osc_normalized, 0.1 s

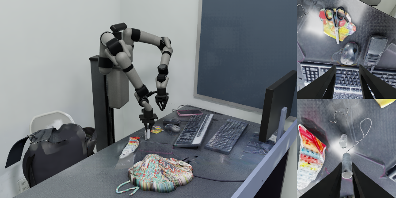R 297 -261 77, 0 0 -100, 85 53 0, 17. L 322 -56 144, 10 -6 -99, -5 100 -6, 40. Camera 833 -1713 839, -32 88 -34, 94 35 0

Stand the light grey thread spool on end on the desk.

[-0.018, -0.006, -0.033, 0.000, 0.008, -0.002, 0.95, 0.010, 0.020, -0.003, 0.023, 0.025, 0.060, 0.11]
